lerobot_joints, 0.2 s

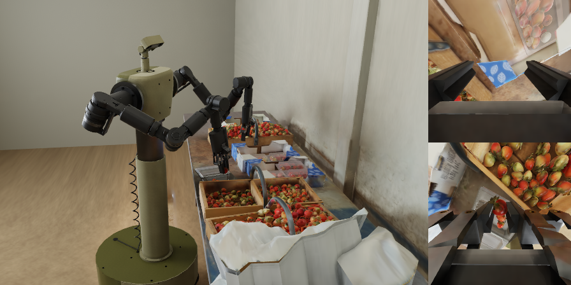R joints -30 101 43 -73 36 112 79, 421 -35 115, 14 8 -99, -37 -92 -13, 20. L joints -126 -80 112 -112 -34 140 -40, 399 415 118, -4 -1 -100, 1 -100 1, 78. Camera 951 -1611 857, -33 88 -34, 94 35 0
{"right_j1.pos": -29.9, "right_j2.pos": 101.1, "right_j3.pos": 43.4, "right_j4.pos": -73.5, "right_j5.pos": 35.7, "right_j6.pos": 111.6, "right_j7.pos": 78.8, "right_grip.pos": 26, "left_j1.pos": -126.0, "left_j2.pos": -79.6, "left_j3.pos": 111.6, "left_j4.pos": -111.5, "left_j5.pos": -34.4, "left_j6.pos": 140.0, "left_j7.pos": -39.5, "left_grip.pos": 100}

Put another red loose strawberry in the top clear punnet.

{"right_j1.pos": -35.1, "right_j2.pos": 108.6, "right_j3.pos": 44.1, "right_j4.pos": -73.8, "right_j5.pos": 27.4, "right_j6.pos": 113.1, "right_j7.pos": 103.7, "right_grip.pos": 26, "left_j1.pos": -125.7, "left_j2.pos": -79.5, "left_j3.pos": 111.5, "left_j4.pos": -111.9, "left_j5.pos": -34.5, "left_j6.pos": 140.1, "left_j7.pos": -39.5, "left_grip.pos": 100}
